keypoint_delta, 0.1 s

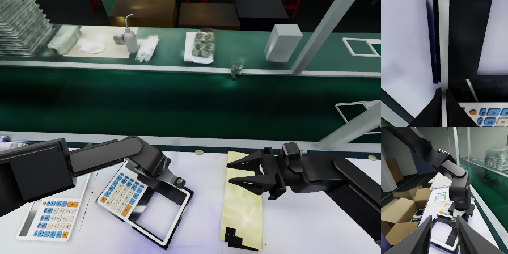R 99 382 104, -100 0 0, 0 17 99, 33. L -108 610 153, 0 100 0, -47 0 -88, 6. Base. Camera 651, 1 86 50, 100 -1 0

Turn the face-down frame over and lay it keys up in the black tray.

R500500500500499496500501505 L503501500504500506498500496 B500500500
